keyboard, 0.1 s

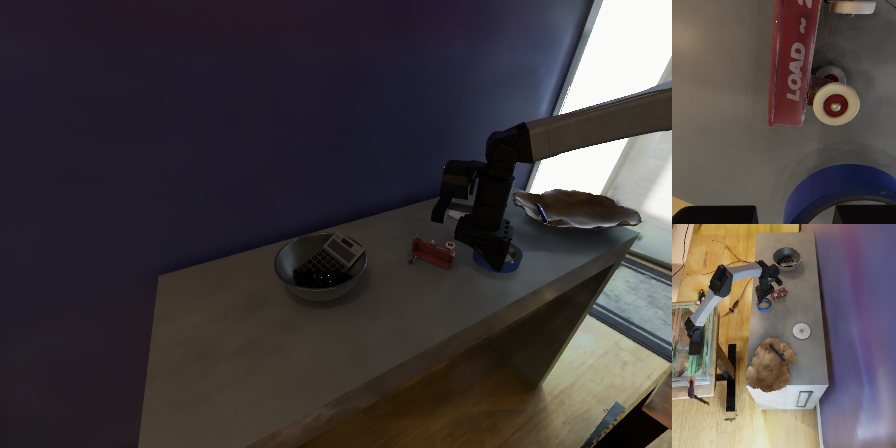R 334 381 450, 3 100 0, 52 -2 85, 10. Camera 431, -2 51 86, 100 3 0

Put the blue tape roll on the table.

> d2 f3 s1 x10
